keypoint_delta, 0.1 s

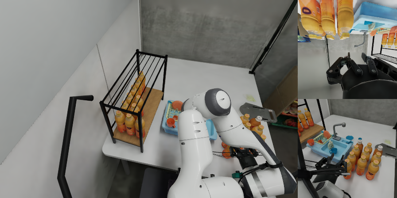R 499 871 443, 1 15 99, -100 -1 1, 52. Camera 1152, 0 76 65, 100 0 0

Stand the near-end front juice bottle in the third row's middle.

R466497568442499512437501474
